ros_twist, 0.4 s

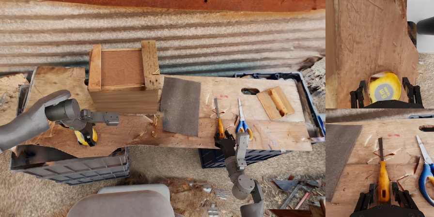R 371 -392 21, 90 -3 -42, -2 -100 1, 34. L 373 153 47, 2 -17 -99, -99 -12 0, 72. Camera 118 -10 889, 39 -13 -91, -6 -99 12

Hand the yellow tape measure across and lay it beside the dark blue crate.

right_twist: {linear: {x: 0.000, y: 0.000, z: 0.000}, angular: {x: 0.00, y: 0.00, z: 0.00}}
right_gripper: {position: 0.036}
left_twist: {linear: {x: -0.001, y: 0.001, z: -0.020}, angular: {x: 0.00, y: 0.00, z: 0.00}}
left_gripper: {position: 0.072}
